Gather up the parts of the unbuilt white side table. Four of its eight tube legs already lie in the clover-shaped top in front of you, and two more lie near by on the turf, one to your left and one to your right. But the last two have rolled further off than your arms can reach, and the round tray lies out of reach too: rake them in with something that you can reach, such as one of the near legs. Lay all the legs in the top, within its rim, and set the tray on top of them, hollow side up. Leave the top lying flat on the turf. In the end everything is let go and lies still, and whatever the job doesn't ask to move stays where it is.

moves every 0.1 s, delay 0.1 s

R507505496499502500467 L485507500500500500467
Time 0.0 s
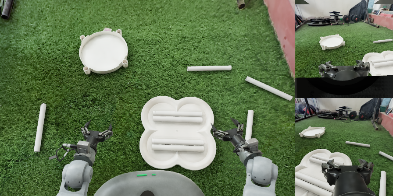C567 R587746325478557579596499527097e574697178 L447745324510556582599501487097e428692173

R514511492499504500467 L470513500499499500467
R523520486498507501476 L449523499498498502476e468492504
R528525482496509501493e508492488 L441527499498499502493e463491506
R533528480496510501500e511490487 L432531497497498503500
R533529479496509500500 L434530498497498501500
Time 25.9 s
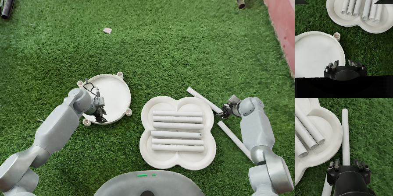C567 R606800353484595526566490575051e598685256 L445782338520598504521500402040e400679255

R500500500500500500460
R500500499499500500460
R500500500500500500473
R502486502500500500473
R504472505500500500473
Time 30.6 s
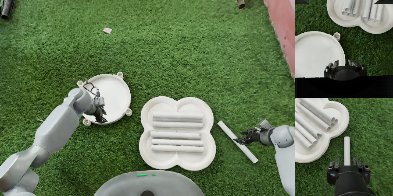C567 R621786312475594521578507562055e622677216 L445782338520598504521500402040e400679255

R503499500
R502499501
R502499501
R502499500
hold
hold
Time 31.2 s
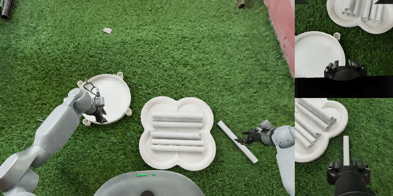C567 R622786312475594521579507562055e621678216 L445782338520598504521500402040e400679255

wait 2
R498513500
R497527501
R493533500
R493533499
R496524500
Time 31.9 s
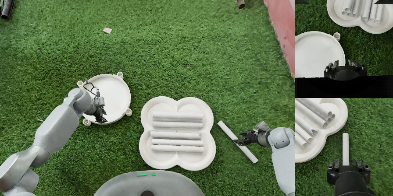C567 R622796313476595521578506562055e618681219 L445782338520598504521500402040e400679255

R496518499
R497509500
R497504500
R498501502
R497501502
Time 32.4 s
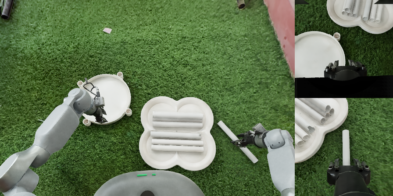C567 R622801312476595521579507561055e616683222 L445782338520598504521500402040e400679255

R497500501
R497501501
R498500501
hold
hold
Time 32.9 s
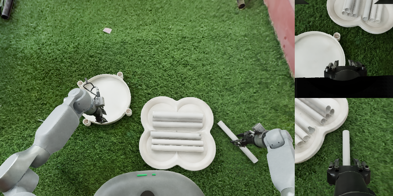C567 R621801313475595521579507561055e616683222 L445782338520598504521500402040e401679255

hold
R499500500500500500460 L500510498500500500505
R499500500500500500460 L500519495500500500505
R500500500500500500460 L499529492
R500500499500500500473 L498532492
R500486499500500500473 L498528494
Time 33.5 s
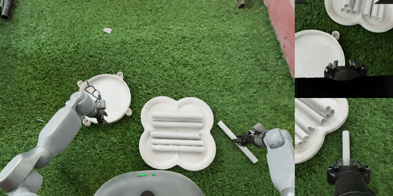C567 R621800313475595521578507562028e617682221 L446791337521598505521500402044e403681255

R500471499500500500473 L497523496
R498455503501498500490 L497516498
R492447504501496500490 L497513498
R474457501501490500490 L497507499
R459468499501485500490 L498503499
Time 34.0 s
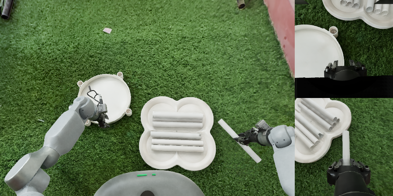C567 R615782312473594519575508566028e622677216 L446799336520598504522500402044e407684255

R445481494500481500490
R440487492500480500490
R437490492500480501490
R437491493500480501490
R435494493501480500490
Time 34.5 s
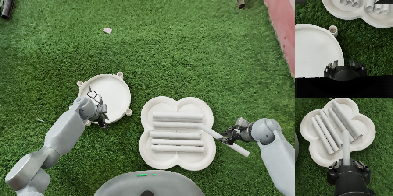C567 R586776309468594509549508587028e622676217 L445799336520598504522500402044e407684255

R433496492502481500490e486515509
R432498490503482500490e483518507
R431499491504483500490
R433500490504484500490
R435502489504484500490
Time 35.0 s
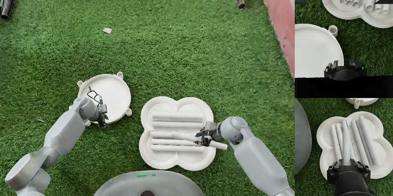C567 R555775305469595504520502598028e616683222 L445799336520598504522500402044e407684255

R446506491503487500490
R456508493503490500490
R476518496502494500490e480516500
R488527497500497500490e480516496
R497526498
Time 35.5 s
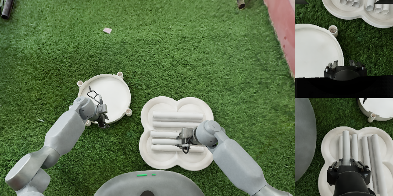C567 R537782303469595503504498600028e608689225 L445799336520598504522500402044e407684255

R499519500
R500510500
R500504499
hold
hold
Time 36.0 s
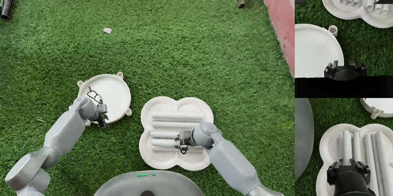C567 R537787303469595503504498600028e605692225 L445799336520598504521500402044e407684255

hold
R500500500500500500529 L500500500500500500460
R500500500500500500529 L500500500500500500460
R500500500500500500525 L500500500500500500467
R500500500500500500508 L500500500500500500486
R501486500
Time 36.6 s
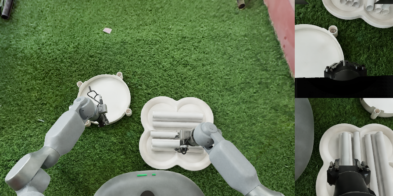C567 R537787303469595503504498600056e606691225 L445799336520598504521500402004e407683255

R501471500e505497495
R512465504e511493494 L500488500
R522466507502500500500 L500477500
R543475509502500498500 L502462500
R556483510501500497500 L506451499501502499496
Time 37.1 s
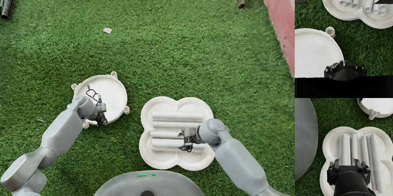C567 R543773304468595504503497600056e611687223 L444792334519598503522499402004e403681254

R565487511501501495500 L513451493501510498496
R567487512501501495500 L518455486501517497496
R568487510501501495500 L520466482501519498496
R569486511501502495500 L519474481501518500496
R568485509501502494500e526467499 L516482485501514501496
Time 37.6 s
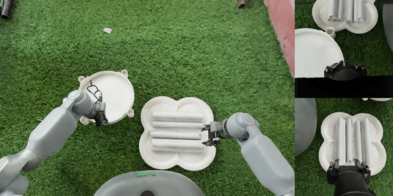C567 R574767309475597505503495600056e623675221 L451773327521598498497499400004e394675252

R568484509501502494500e525466500 L513486491501510501496
R569484508500502493500 L507492497501505500496
R568484508500503494500 L503496501
R558484508501503495500 L500498502
R552486507501503495500 L500498501
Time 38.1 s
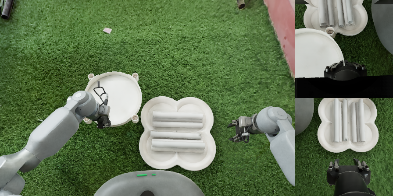C567 R606759312484599507506494600056e632663221 L454770324520598497488499401004e392673252

R537490504500502496500 L500498501e496493504
R528492503500502497500e508483502 Le496492505
R514495503e506487502
R508498499
hold
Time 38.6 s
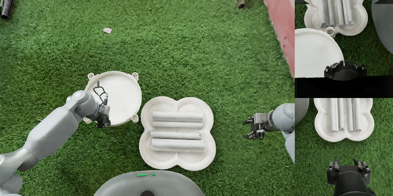C567 R617757313488599507508494600056e635657221 L454769324520598497488500401004e391672253

hold
hold
hold
hold
hold
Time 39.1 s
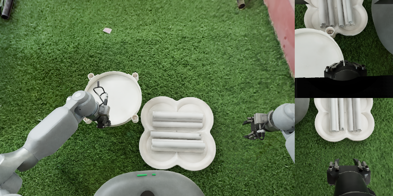C567 R617756313488599507508493599056e635657221 L454769324520598497488500401004e392672254

hold
L514499496500507499496
L529498492500513498496
L549497487500521496496
L557496483499526496496
L561496481500528497496
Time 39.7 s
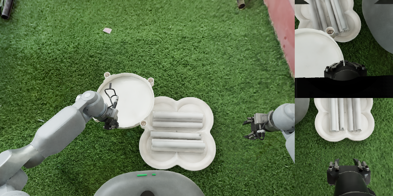C567 R617756313488599507508494599056e635657221 L471768319523597491462500408004e397672259

L560497480500528497496e527499529
L558499476500529499496e530496532
L555501476502530502496
L551503474502528504496
L547503474502526504496
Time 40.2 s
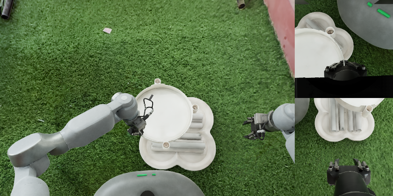C567 R617756313488599507508494599056e635657221 L500767307516597482421502439004e413673272

L532510482502518503496e532493522
L520517488501512502496e524492518
L504521497500505503496
L501521499
L499518500
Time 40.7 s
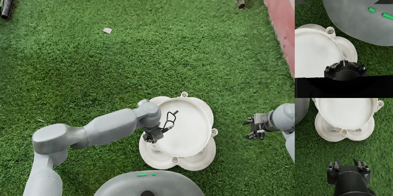C567 R617756313488599507508494599056e635657221 L510774303509598482411500455004e425672279

L499515497e504498503
L501508497e502496504
L499503500
hold
hold
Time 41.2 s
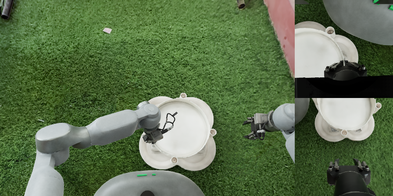C567 R617756313488599507508494599056e635657221 L510778302509598482411500455004e426672280

hold
L500500499500501500537
L500500499500501500537
L500500499500500500529
L500501499500500500510
L500488500e496488508
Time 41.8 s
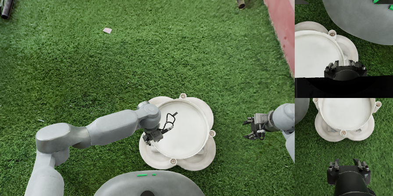C567 R617756313488599507508494599056e635657221 L510778302509598482410500456039e425671281

L500474500e492482511
L493459503
L487453498
L475456498
L466463496e460468499
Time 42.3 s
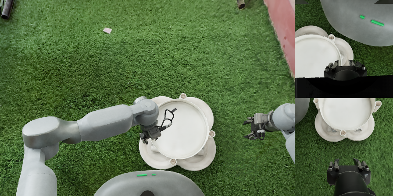C567 R617756313488599507508494599056e635657221 L504760301508598481410499456039e417662283

L461474494e461468497
L464480495
L474488494
L482491496
L491495497e492487501
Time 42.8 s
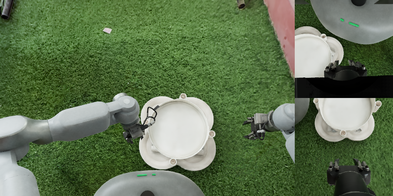C567 R617756313488599507508494599056e635657221 L488751299509598482410500456039e402652281

L496498499e497489503
hold
hold
hold
hold
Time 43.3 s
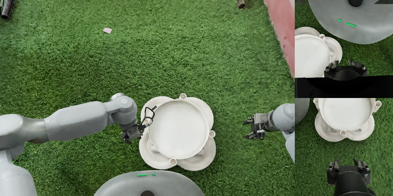C567 R617756313488599507508494599056e635657221 L487751299509598482410500456039e401649281

hold
hold
hold
hold
hold
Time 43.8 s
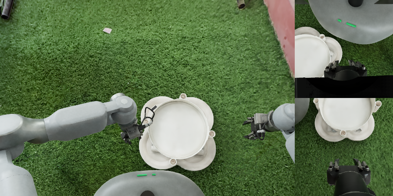C567 R617756313488599507508494599056e635657221 L487751299509598482410500456039e401649281

hold
hold
hold
hold
hold
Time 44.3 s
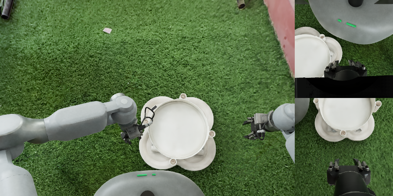C567 R617756313488599507508494599056e635657221 L487751299509598482410500456039e401649281

done
